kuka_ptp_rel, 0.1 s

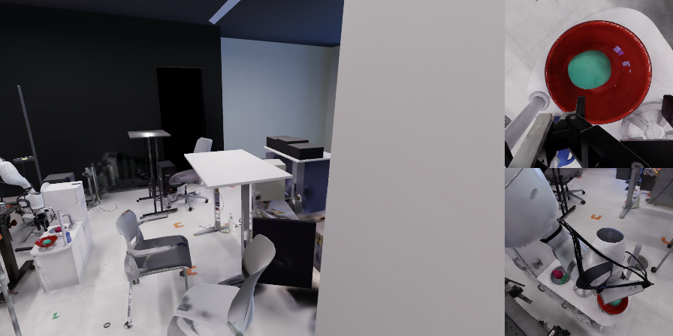R joints -3 64 -9 -96 11 160 -73, 606 -143 164, 0 -7 -100, -82 57 -4, 77. Camera 1701 -2615 1276, 31 91 -26, 95 -32 0

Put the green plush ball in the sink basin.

PTP_REL {A1 -0.11, A2 0.29, A3 -0.16, A4 0.64, A5 0.01, A6 -0.42, A7 0.20}
GRIP(77.9)
